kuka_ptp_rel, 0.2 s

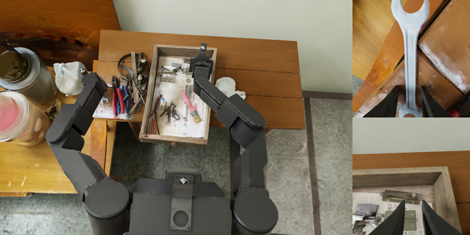R joints -61 7 73 -56 -66 -48 29, 689 -71 116, 80 -4 -60, -5 -100 0, 23. L joints 53 -39 -62 57 82 53 -64, 525 413 13, 7 6 -100, 65 -76 0, 31. Camera 17 23 1231, 32 1 -95, 6 -100 1

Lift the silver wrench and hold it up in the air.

R: GRIP(23.7)
L: PTP_REL {A1 -0.04, A2 0.25, A3 -0.10, A4 -0.28, A5 -0.33, A6 0.34, A7 0.14}
L: GRIP(0.0)
